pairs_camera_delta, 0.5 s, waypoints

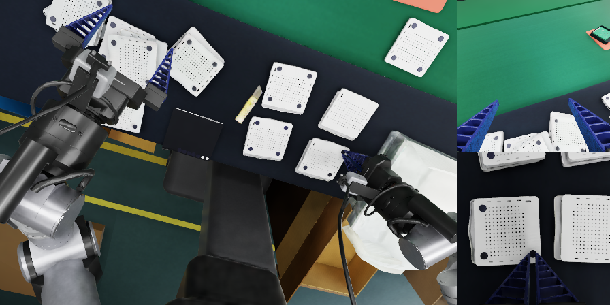R 300 5 828, -41 -56 72, 34 -83 -45, 10. L -136 -183 493, 47 -85 23, 81 52 28, 103. Camera 751, 1 47 -88

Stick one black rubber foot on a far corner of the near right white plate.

R: position x=-1 y=-3 z=+5 rotation rx=+0.1 ry=-0.1 rz=-0.1 grip=-10
